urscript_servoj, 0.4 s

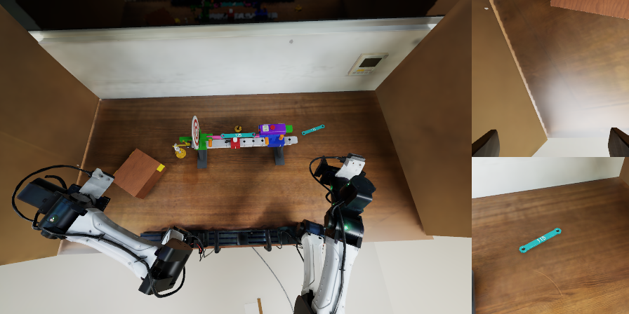R joints -20 32 40 -31 -1 0, 241 -332 281, 87 -31 -39, -32 -95 3, 92. L joints 60 69 81 -69 0 86, 140 496 292, 26 47 -84, -35 -77 -54, 62. Camera 40 22 909, 35 0 -94, -3 -100 -1
servoj([-0.3576, 0.5516, 0.6973, -0.5465, -0.0123, -0.0049]) # right
rq_move(2) # right
servoj([1.0527, 1.1977, 1.4072, -1.2007, 0.0051, 1.5075]) # left
rq_move(84) # left

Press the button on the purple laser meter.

halt
